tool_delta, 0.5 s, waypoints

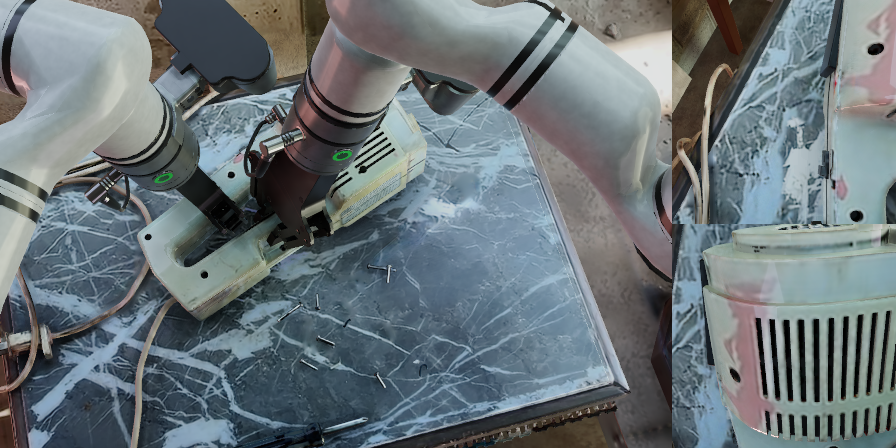R -52 727 294, -29 95 -7, 54 11 -83, 16. L -104 758 326, 14 98 15, 67 2 -75, 33. Camera 790, 0 93 38, 100 0 0

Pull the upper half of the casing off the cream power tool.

R496498492501507499484 L501500500500500500482
